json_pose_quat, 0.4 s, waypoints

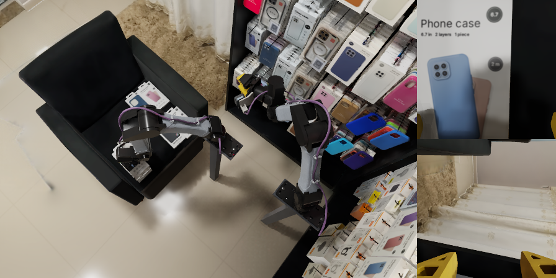R 226 277 375, -1 96 -28, -1 28 96, 44. L -267 481 118, -8 43 -90, 100 -1 -9, 92. Camera -346 -40 1473, 26 22 -94, 65 -76 0
{"right": {"position": [0.226, 0.277, 0.375], "rotation": [0.000, 0.006, -0.801, -0.598], "gripper": 0.044}, "left": {"position": [-0.267, 0.481, 0.118], "rotation": [0.185, -0.700, -0.678, -0.124], "gripper": 0.092}}

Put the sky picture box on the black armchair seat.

{"right": {"rotation": [0.000, 0.007, -0.802, -0.598], "gripper": 0.045}, "left": {"position": [-0.284, 0.497, 0.120], "rotation": [0.220, -0.716, -0.649, -0.130], "gripper": 0.093}}
